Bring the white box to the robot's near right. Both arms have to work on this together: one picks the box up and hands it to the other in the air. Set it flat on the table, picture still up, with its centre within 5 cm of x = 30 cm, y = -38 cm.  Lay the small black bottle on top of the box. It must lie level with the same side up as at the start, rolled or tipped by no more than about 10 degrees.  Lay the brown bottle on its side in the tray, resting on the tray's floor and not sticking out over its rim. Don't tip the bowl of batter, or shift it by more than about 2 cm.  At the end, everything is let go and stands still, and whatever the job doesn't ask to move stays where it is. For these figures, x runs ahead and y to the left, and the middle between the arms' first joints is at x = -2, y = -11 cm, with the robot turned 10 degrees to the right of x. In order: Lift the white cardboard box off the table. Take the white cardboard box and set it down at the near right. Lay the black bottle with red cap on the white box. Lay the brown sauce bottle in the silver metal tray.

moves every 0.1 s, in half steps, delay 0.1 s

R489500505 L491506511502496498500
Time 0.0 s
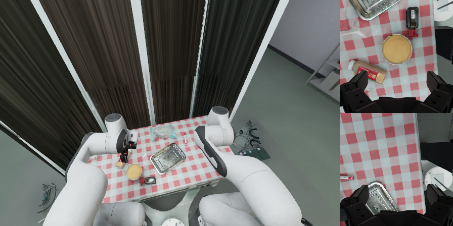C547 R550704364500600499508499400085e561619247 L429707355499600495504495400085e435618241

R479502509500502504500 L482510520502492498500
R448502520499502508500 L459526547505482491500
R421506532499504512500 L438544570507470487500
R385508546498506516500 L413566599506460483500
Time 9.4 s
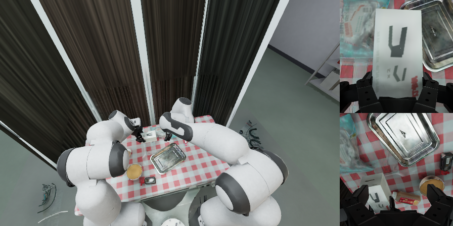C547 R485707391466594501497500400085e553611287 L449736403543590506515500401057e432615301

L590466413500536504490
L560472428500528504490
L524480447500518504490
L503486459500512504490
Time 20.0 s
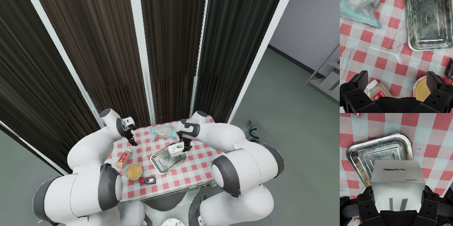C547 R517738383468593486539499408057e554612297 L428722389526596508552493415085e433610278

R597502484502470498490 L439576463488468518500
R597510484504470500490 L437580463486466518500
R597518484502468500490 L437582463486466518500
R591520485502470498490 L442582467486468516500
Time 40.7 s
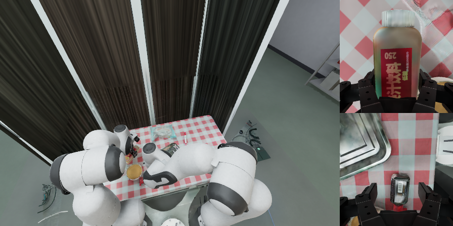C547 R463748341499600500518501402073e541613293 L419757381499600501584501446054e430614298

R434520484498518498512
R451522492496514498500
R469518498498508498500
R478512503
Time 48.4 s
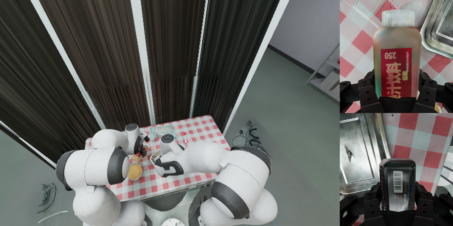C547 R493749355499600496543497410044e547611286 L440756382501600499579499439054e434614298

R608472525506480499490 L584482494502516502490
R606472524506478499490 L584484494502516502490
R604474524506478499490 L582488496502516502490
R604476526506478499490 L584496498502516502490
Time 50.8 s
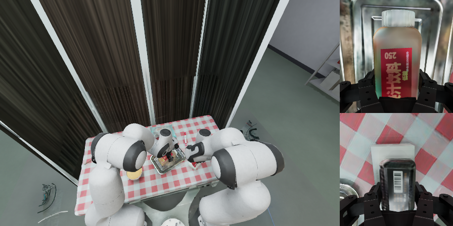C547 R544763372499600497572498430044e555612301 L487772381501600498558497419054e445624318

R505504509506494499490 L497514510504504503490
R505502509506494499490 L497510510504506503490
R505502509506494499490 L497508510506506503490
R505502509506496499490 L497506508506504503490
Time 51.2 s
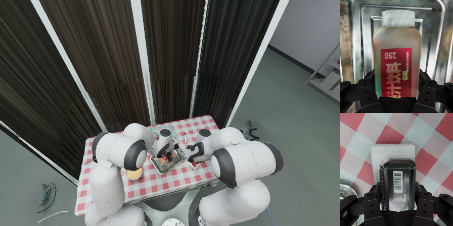C547 R544763372499600497572499431044e555612301 L487773381501600497558497419054e446624319

R505502509506496499490 L495506509506504503490
R505504507 L497506504
R505502505 L498504502
R505502505
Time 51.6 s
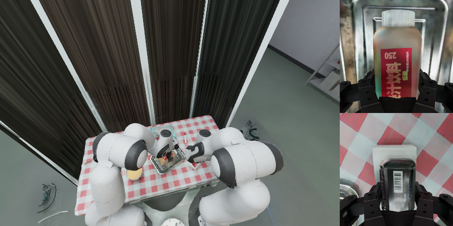C547 R544763373499600498573499432044e555612301 L487774382500600500557500418054e446625319

R505502505
R505502505
R504502503
R504502503
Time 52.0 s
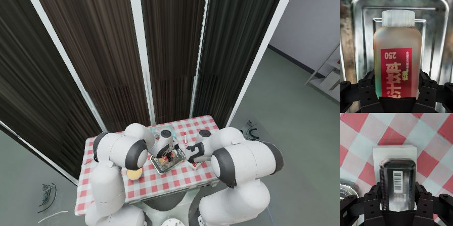C547 R544763373499600498573500432044e555613302 L487774382500600500557500418054e446625319

R504502503
R504502503
R504502503
R504502503
R504502503
R504500503502500498528 L498498498500500500528
R504498503502500498528 L498496498500500500528
R504490503502500500528 L498488498500500500528
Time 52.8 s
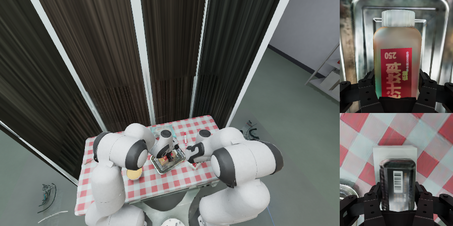C547 R544763373499600499574500432047e555613302 L487774382500600500557500418057e446625319

R504482502500502500523 L498480498498500500521
R502458500500502500511 L498456498498500500509
R500434500 L498432496
R500400498 L497402494
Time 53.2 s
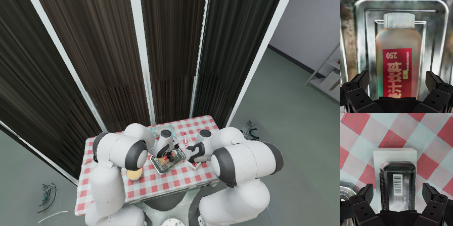C547 R545762374499600499573500432072e555612299 L487772383500600501557501418082e446623317

R499370494 L497380490
R499362490 L495380489
R498366486 L492388487
R498392482 L492416483
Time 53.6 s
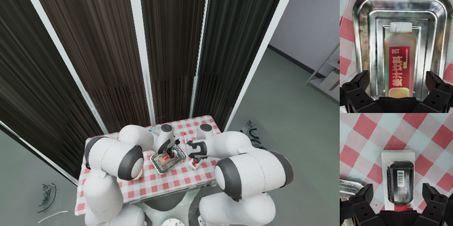C547 R545748376500600499573500432072e556611289 L487756385499600502558502418082e444618307

R497420478 L494442481496502497500
R497450478 L496470480494502497500
R495470478 L495488478494502497500
R496480480 L495498478492502497500
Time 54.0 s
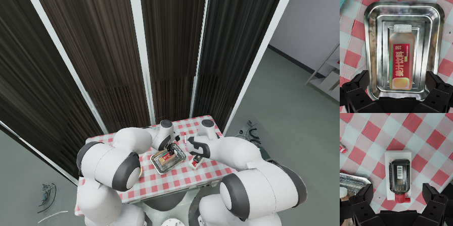C547 R546740376500600501573501432072e557610280 L487749385498600503558503418082e443615301

R496482480 L495500478492502497500
R496482480 L496500480494502497500
R494482481 L498498480494502497500
R494480483 L498498484496502497500
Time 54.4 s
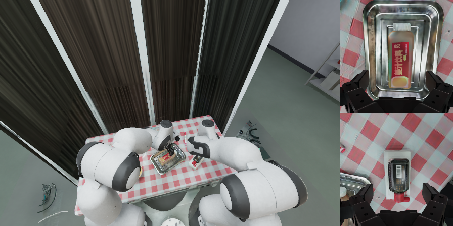C547 R546740375500600499573499432072e557610279 L487749384499600501557502418082e443615301

R493482489 L497496488
R493486493 L497494492
R493494495 L498494496
R493502495 L500496498
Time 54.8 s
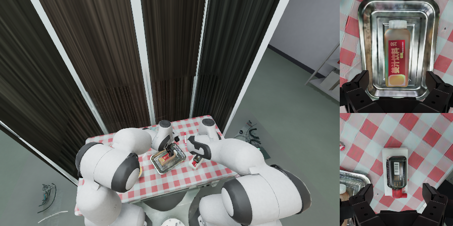C547 R545737374500600499573500432072e557611276 L486749382500600500557500418082e443615300

R495506495
R498508496
R500508498
R502506500
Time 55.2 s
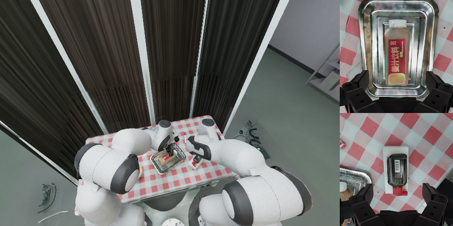C547 R545737373499600499573500432072e557611275 L486748382500600500557500418082e443615299

R500504502
R500502504
R501502506
R501502506
R501502506
R500502504
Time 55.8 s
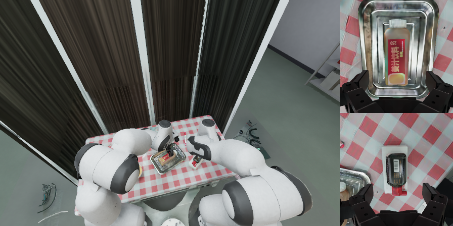C547 R545737373499600499573500432072e557611275 L486748382500600500557500418082e443615299

hold
hold
hold
hold
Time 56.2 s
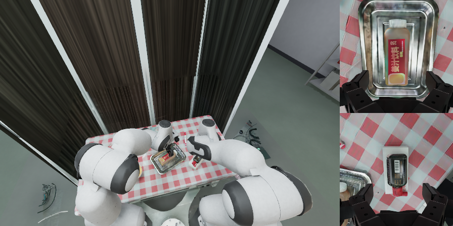C547 R545737373499600499573500432072e557611275 L486748382500600500557500418082e443615299

hold
hold
hold
hold
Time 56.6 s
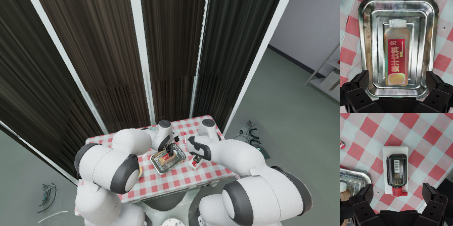C547 R545738373499600499573500432072e557611275 L486748382500600500557500418082e443615299

hold
hold
hold
hold
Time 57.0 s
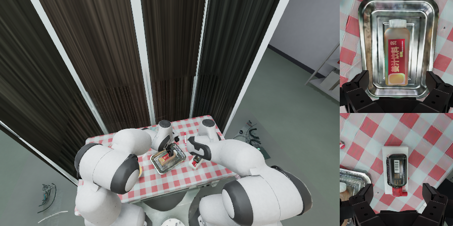C547 R545738373499600499573500432072e557611275 L486748382500600500557500418082e443615299

hold
hold
hold
hold
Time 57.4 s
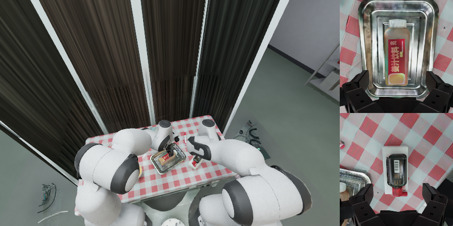C547 R545738373499600499573500432072e557611275 L486748382500600500557500418082e443615299

done
